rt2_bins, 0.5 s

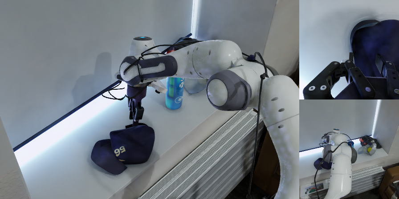R 723 81 61, -14 21 -97, -95 25 19, 47. Camera -168 588 1081, 63 -41 -66, -55 -84 0

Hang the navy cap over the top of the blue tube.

0 131 129 113 125 130 132 121
